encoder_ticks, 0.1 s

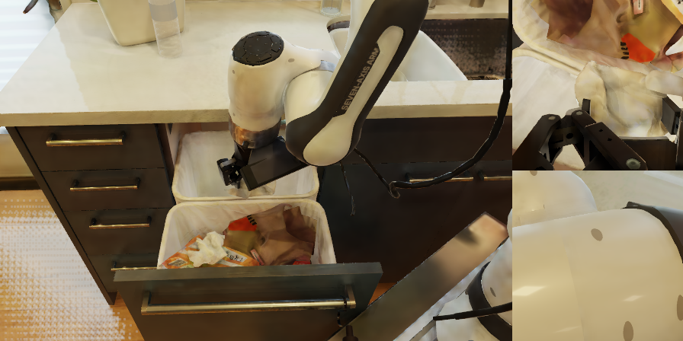R joints -4 13 15 -145 -50 165 65, 466 113 -88, 20 -10 -97, 14 99 -8, 68. Camera 5 423 479, 59 -41 -70, -57 -82 0
2000,2201,2215,395,1483,3925,2784,68

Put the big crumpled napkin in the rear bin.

2088,2224,2117,435,1307,3931,3104,27
